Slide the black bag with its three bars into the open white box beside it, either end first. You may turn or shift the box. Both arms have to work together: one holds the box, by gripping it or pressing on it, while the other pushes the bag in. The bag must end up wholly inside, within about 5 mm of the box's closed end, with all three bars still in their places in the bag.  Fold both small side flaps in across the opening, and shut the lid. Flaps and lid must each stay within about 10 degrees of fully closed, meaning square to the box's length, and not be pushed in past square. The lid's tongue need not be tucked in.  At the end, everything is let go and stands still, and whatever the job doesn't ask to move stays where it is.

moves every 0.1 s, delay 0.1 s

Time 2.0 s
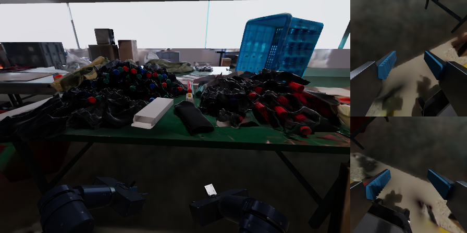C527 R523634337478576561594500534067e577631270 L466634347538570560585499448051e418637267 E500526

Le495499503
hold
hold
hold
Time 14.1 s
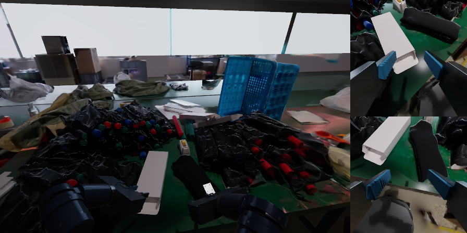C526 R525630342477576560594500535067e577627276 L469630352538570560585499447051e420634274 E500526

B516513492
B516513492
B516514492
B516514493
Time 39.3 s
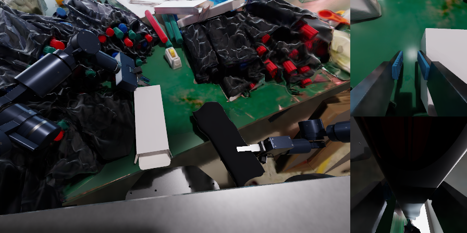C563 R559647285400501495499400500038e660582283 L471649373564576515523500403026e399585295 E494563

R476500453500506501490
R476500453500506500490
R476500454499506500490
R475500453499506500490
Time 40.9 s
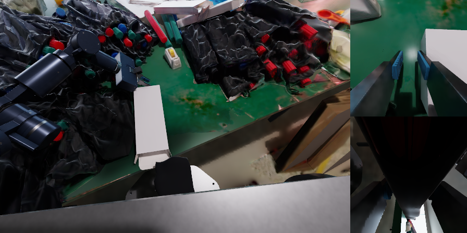C563 R508647224402500521500400499038e636623246 L471649373564576515523500403026e399585295 E494563

R458497497
R470497498
R482498499e489504489
R492499499e497501491
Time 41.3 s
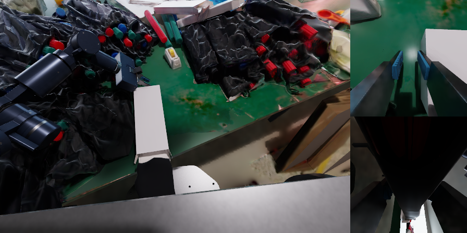C563 R493647224402500521500400500038e625628243 L471649373564576515523500403026e399585295 E494563

R498498498
hold
hold
R500502505
R500505509500501500490
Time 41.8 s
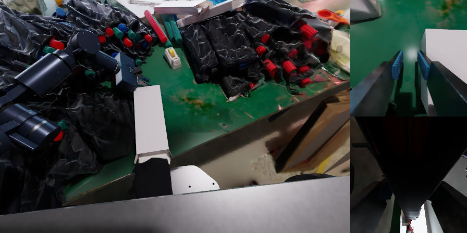C563 R492647223402500521500400500038e624628242 L471649373564576515523500403026e399585295 E494563

R499505512
R499504514
R499503514
R498501512
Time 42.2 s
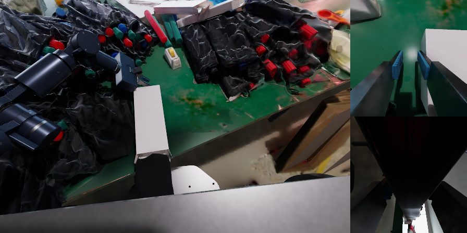C563 R492649229402500522500400501038e624628244 L471649373564576515523500403026e399585295 E494563

R498500510e501499501
R498500509e502499500
R499500508
R499500508
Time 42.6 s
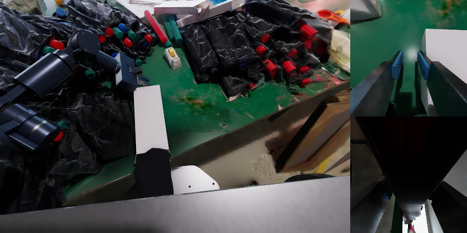C563 R491650233403500522500400501038e625628246 L471649373564576515523500403026e399585295 E494563

R499500510
R498500510
R498499510
R499499510
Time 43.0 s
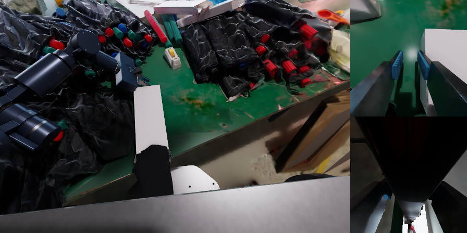C563 R490650237402500522500400501038e625628249 L471649373564576515523500403026e399585295 E494563

R499499510
R498500510
R498499510
R499499510
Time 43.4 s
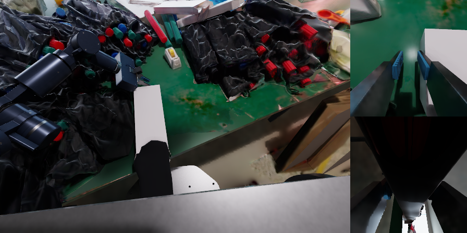C563 R490650241402500522500400501038e625627251 L471649373563576515523500403026e399585295 E494563

R499499511
R498499513
R498499515
R498500514
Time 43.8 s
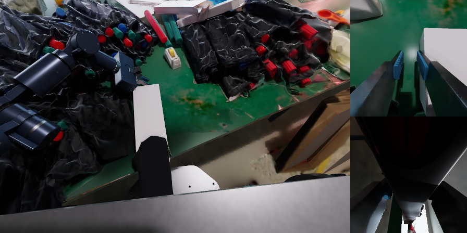C563 R489650246402500521500400501038e625627255 L470649374563576516523501403024e398585295 E494563

R498499516
R498499516
R498499516
R498499515
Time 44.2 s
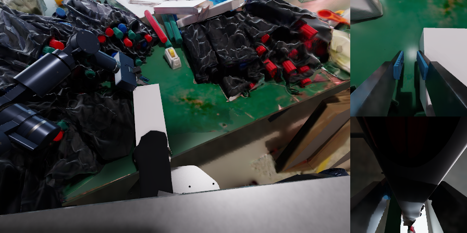C563 R488650252402500522500400500038e624626259 L470649373563576516523501403024e398585295 E494563

R497499515
R497499516
R498499515
R498499515
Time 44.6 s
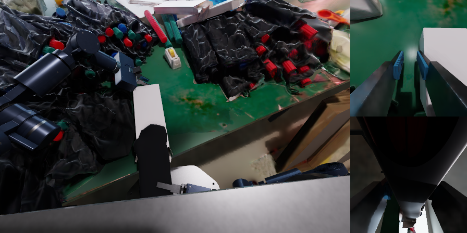C563 R487650259402500522500400500038e624625263 L470650373563576516523501403024e398585295 E494563

R498499515
R498499515
R498499515
R498499515
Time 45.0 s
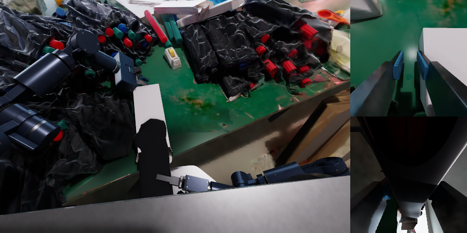C563 R486650265402500522500400500038e623624267 L470650373563576516523501403024e398585295 E494563

R498499514
R498499512
R499499507
R500499502
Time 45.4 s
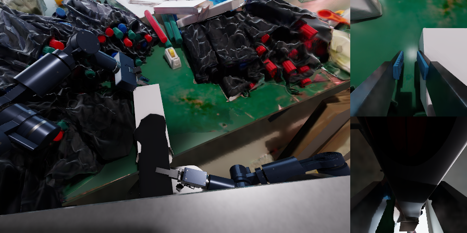C563 R486650270403500522500400500038e622623270 L471650373563576515523500403024e398585295 E494563

hold
hold
R500499500501501500521
R500500500501501500521
R500500500499500500514
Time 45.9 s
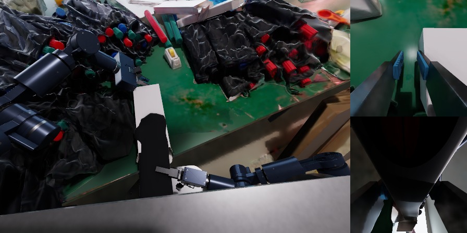C563 R485650271403500523500400499051e622623270 L471650373563576515523500403024e398585295 E494563

hold
hold
hold
R501501493
R502501486
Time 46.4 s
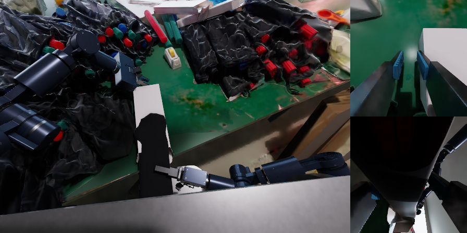C563 R485649271403499523501400499058e622623269 L471650373563576515523500403024e398585295 E494563

R504502472
R506502459499500499500
R506501452498510499500
R504500450499520500500
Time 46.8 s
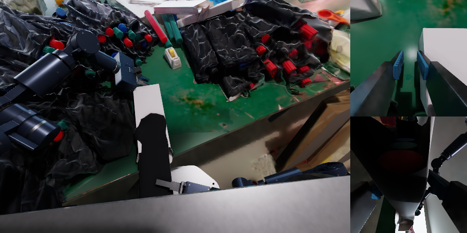C563 R487649258403499526500400498058e622626258 L470650373563576516523500403024e398585295 E494563

R502500452498522500500
R501498460498521500500
R496496480498519501474
R492494500499518501474
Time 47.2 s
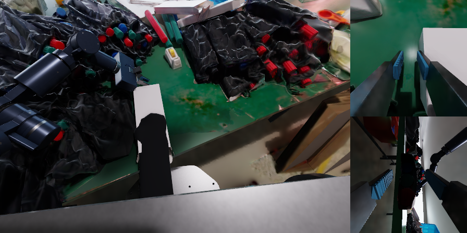C563 R488649240416500555500400500050e613629226 L471650373563576515523500403024e398585295 E494563

R492495507500513500491
R493496507500509500500e481494479
R497498503499505500500e491495486
hold
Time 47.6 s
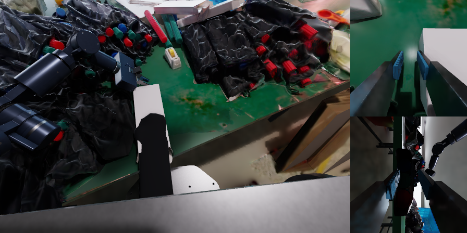C563 R485648242427500569499400499033e602628214 L471650373563576515523500403024e398585295 E494563

hold
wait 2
R500500503
R499499506
R499499507500501500500
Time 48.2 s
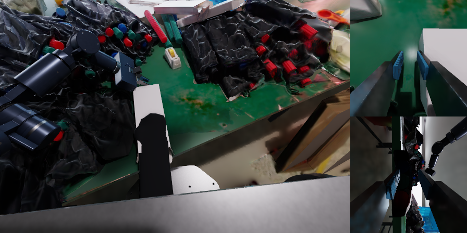C563 R485647242428500569500400500033e602627213 L471650373563576515523500403024e398585295 E494563

R499499509
R499499509500501500500
R500499508e500498494
R500499508500502500500e500497492
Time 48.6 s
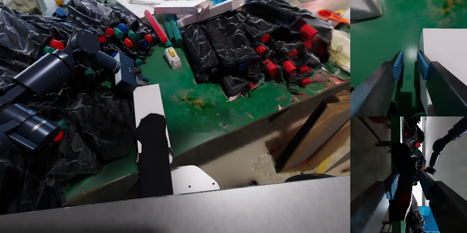C563 R485647246429500570500400500033e602628214 L471650373563576515523500403024e398585295 E494563

R499499508
R499498510500502500500 L500500499
R500498511500503500500
R500498511500503500500 L500500498
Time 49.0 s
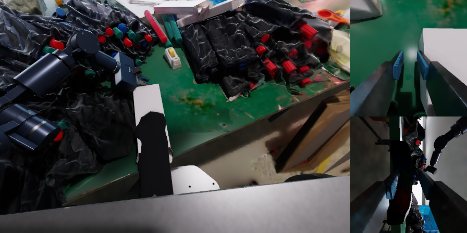C563 R484647249431501572500400501033e601627213 L471649373563576516523501403024e398585295 E494563

R500498512500503500500 L500500498
R500498512500503500500e496497493 L500500498
R499498511501503500500e496496491 L500500498
R499498510500503500500 L500500497
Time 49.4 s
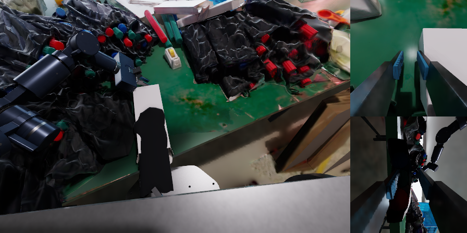C563 R484646255434501575500400501033e600627212 L470649373563576516523501403024e397586295 E494563

R499498511500503500500 L500500497
R500498512 L501501498
R500498512500503500500 L501500498
R500498511500503500500e494497494 L500500497
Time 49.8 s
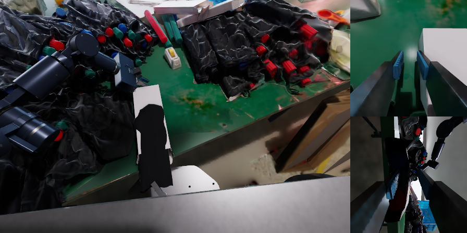C563 R484645259437500578500400500033e598626211 L471649372563576516523501403024e397587294 E494563

R500498511500503500500e495497493 L500500498
R499498510 L501500498
R499498511500503500500 L501500497
R500498512500503500500 L500500497
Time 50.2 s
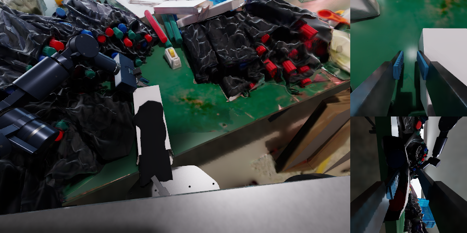C563 R484645264440500580500400500033e596626210 L471649371563576516523501403024e396588294 E494563

R500498512500503500500 L500501498
R500498512500503500500e493497494 L500501498
R500497511500503500500e493496493 L500500497
R499498510500503500500 L501500497
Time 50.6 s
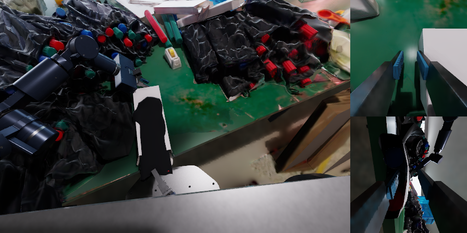C563 R484645269444501583500400501033e593625209 L471650370563576516524501403024e395589294 E494563

R499498511 L501500498
R500497512500503500500 L500500498
R500498512500503500500e491497496 L500500497
R500498511501503500500 L500500497
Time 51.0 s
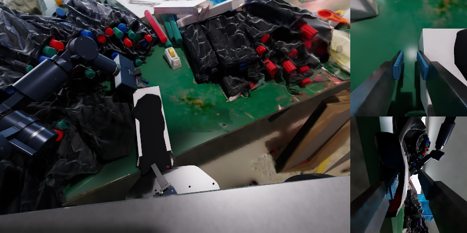C563 R483644274447501585499400501033e590625209 L471650370563576516523501403024e395590293 E494563

R499498510500503500500 L500501497
R500498512500503500500 L501500497
R500498511500503500500 L501500498
R500498512 L501500498
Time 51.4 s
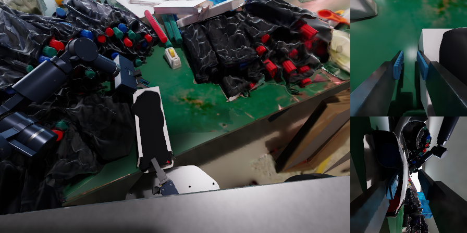C563 R483643278451500587500400500033e587624208 L471649369563576516524501403024e394590293 E494563

R500498511500503500500e492496495
R499498510e490495494
R498498509500502500500
R500498509
